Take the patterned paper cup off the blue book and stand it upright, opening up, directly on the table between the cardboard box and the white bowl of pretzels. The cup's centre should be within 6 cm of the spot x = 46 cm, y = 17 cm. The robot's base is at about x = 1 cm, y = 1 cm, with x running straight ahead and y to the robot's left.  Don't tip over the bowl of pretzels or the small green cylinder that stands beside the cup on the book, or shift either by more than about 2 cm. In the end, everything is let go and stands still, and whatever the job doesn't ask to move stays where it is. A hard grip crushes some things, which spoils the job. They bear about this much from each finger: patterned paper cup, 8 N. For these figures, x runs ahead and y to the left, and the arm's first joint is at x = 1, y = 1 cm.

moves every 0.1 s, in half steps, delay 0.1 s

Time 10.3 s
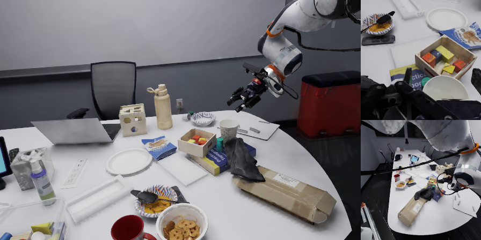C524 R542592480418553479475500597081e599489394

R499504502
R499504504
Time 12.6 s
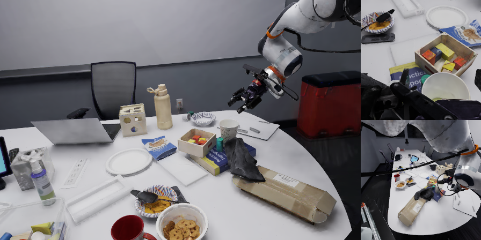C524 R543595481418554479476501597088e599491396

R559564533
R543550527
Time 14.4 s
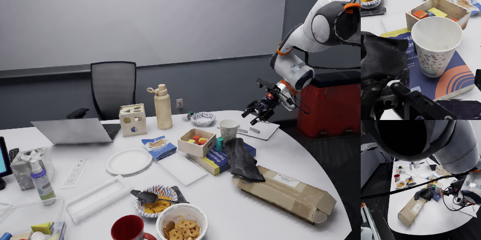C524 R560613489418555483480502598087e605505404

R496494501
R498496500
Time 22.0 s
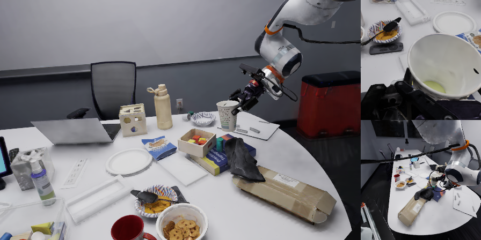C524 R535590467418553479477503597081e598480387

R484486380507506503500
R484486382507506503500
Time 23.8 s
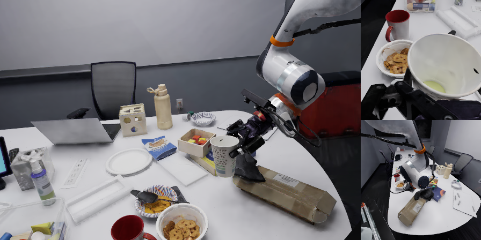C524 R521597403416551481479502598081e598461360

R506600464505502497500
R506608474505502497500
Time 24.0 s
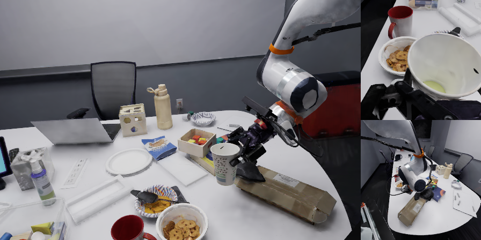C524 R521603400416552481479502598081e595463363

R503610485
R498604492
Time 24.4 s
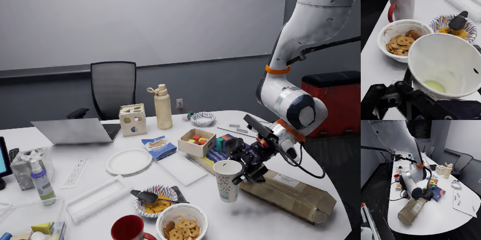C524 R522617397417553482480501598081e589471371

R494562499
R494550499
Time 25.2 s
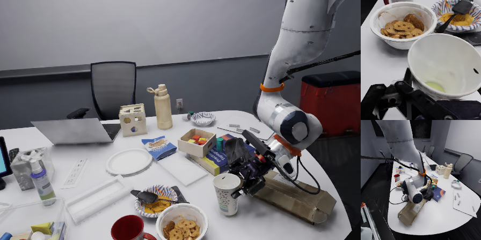C524 R522630398418554482479502598081e583480379

R499512494
R499512494
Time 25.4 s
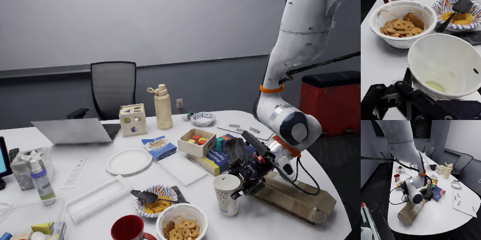C524 R522631398418554482479502598081e583481379

R499512496
R499512496
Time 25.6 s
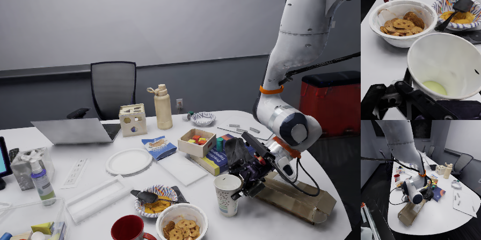C524 R522631398418554482479502598081e582482380

R499510496
R499506494
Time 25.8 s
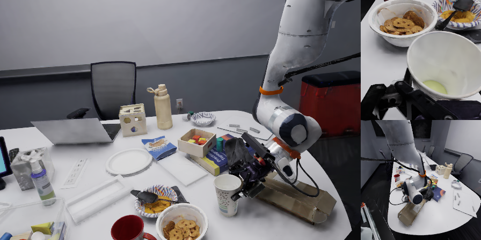C524 R522632398418554482479502598081e582482380

R499504494
R499502496
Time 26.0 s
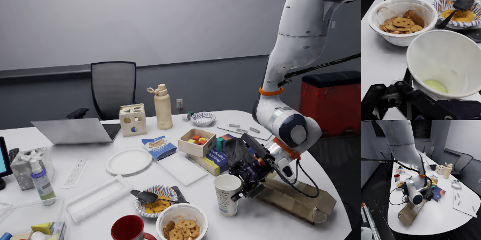C524 R522632398418554482479502598081e582482380

R499502496
R501502494
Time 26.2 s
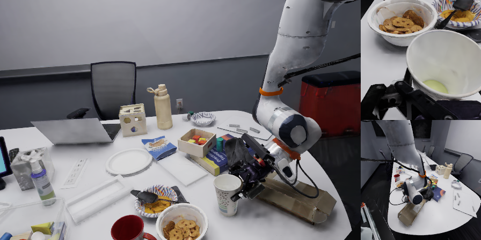C524 R521633398417554482480501598081e582483381

R501500496
R503498495
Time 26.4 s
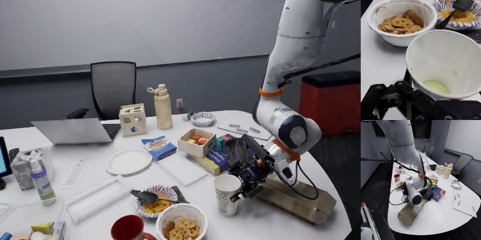C524 R521633398417553483480500598081e582483381

R503496497
R506496499
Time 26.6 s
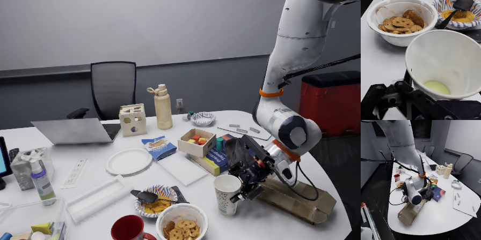C524 R521633397417553483480500598081e582483381

R503496497
R501496498
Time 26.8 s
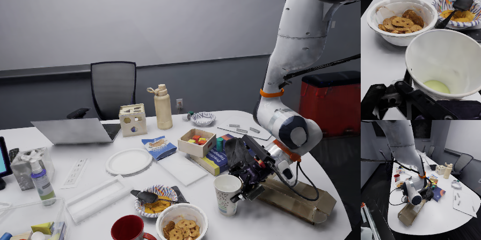C524 R521633397417553483480500598081e582483381

R500496498
R500496498
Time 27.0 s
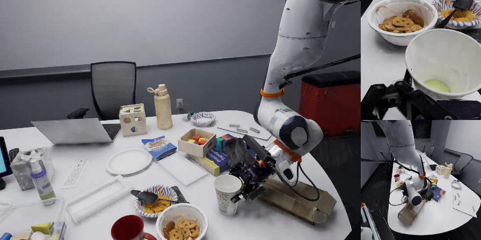C524 R521633397417553483480500598081e582483381

R500496500
R500496500
R500496500
R500496500
R500496500
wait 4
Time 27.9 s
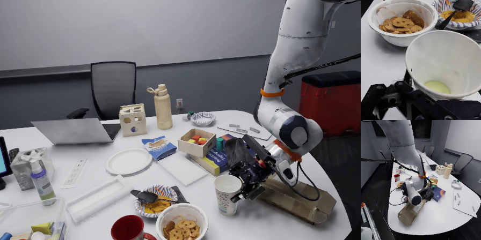C524 R521633397417553483480500598081e582483381

hold
hold
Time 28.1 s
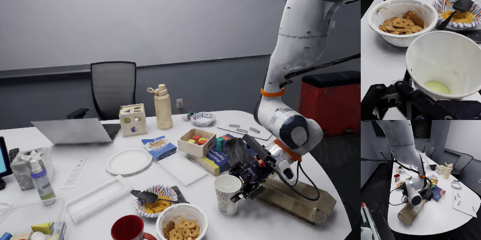C524 R521632397417553483480500598081e582483381

hold
R502500501500500498507
R504500501500500498507
R513494503500500498505
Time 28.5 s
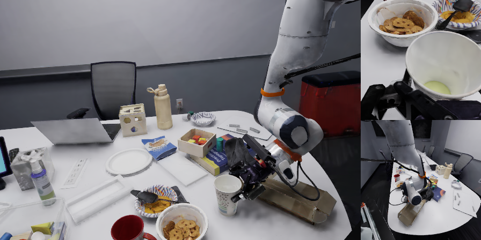C524 R521632397417553483480500598085e582483381

R519490504
R544476510
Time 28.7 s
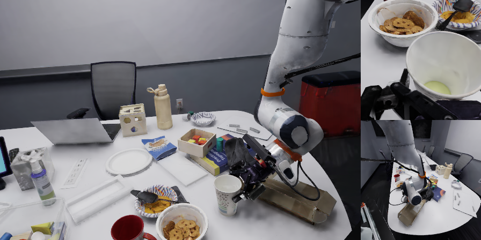C524 R522632397417553483480500598088e583482381

R563462514
R580450518
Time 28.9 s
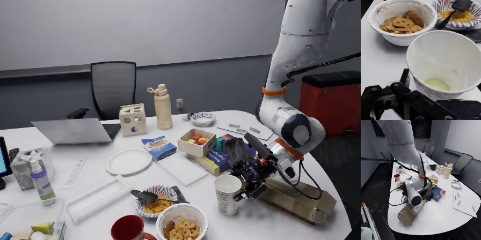C524 R524631398417553484481499598088e584481380

R589440518
R577442513
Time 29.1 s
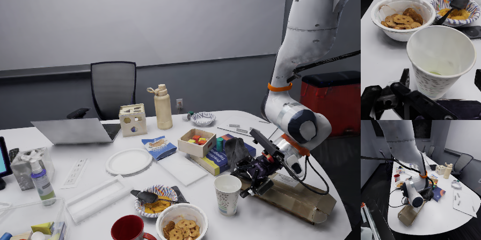C524 R530629399417554484481499598088e587478379

R563448507
R539464499494498501500
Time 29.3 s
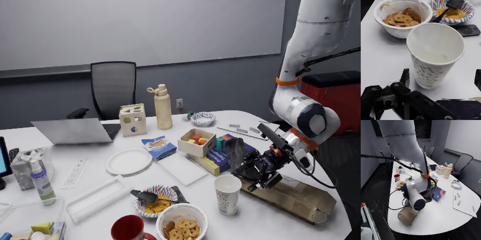C524 R536625401417554485481498598088e591475378

R519478495494498501500
R507490494494496501500
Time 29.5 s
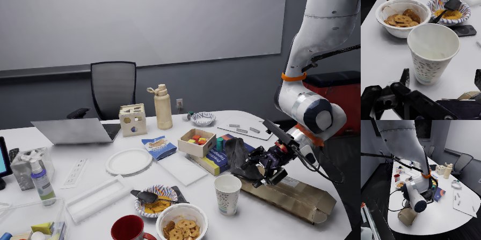C524 R538622401417554486481498598088e593473377

R503496495494496499500
R503498497494496499500
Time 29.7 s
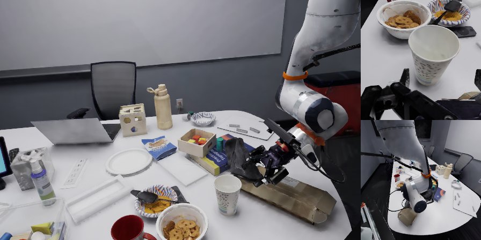C524 R539622401417553486481498598088e593473377

R503498497494498499500
R502498501
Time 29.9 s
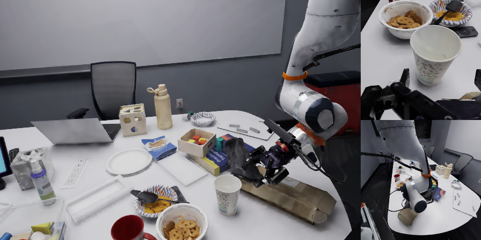C524 R539622400417553484481499598088e593473377

R503498503
R501498506
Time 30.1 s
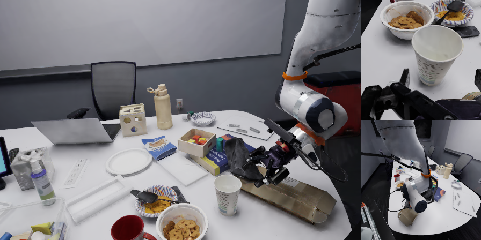C524 R539622400417553483480500598088e593473377

R499498506
R499500504
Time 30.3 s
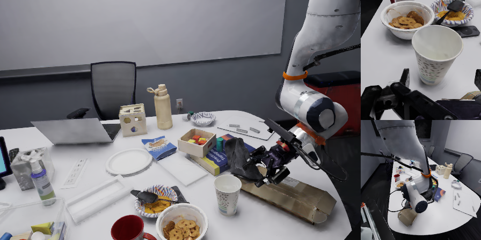C524 R539621400417553483480500598088e594472377

hold
hold
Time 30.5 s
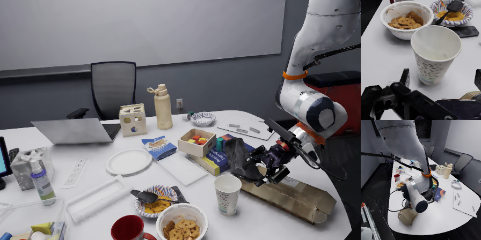C524 R539621401417553483480500598088e594472377

hold
hold
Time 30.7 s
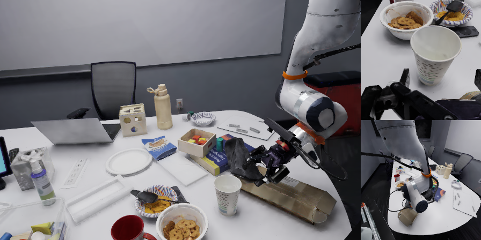C524 R539621401417553483480500598087e594472377

hold
hold
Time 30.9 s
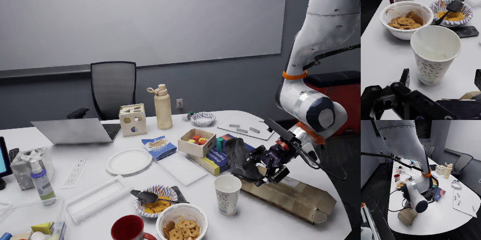C524 R539621401417553483480500598087e594472377

hold
hold
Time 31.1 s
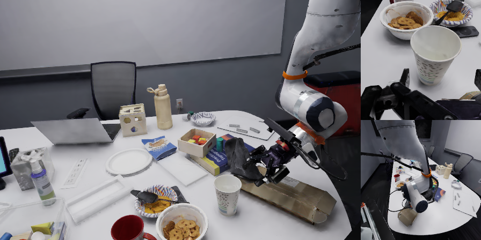C524 R539621401417553483480500598087e594472377

hold
hold
